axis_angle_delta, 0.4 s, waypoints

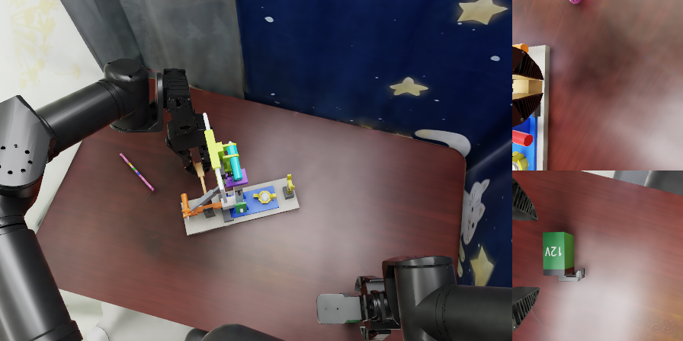R 235 -198 75, -1 0 -100, 95 30 -1, 70. L 446 232 85, -29 -17 -94, 49 -87 1, 14. Camera 148 14 969, 35 9 -93, 26 -97 0

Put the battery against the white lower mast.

right position: 0.0 0.0 0.0; rotation: 0.33 0.94 -0.06 0.1; gripper: 7.1
left position: -0.5 -0.1 -0.4; rotation: -0.48 0.88 -0.01 1.7; gripper: 0.0
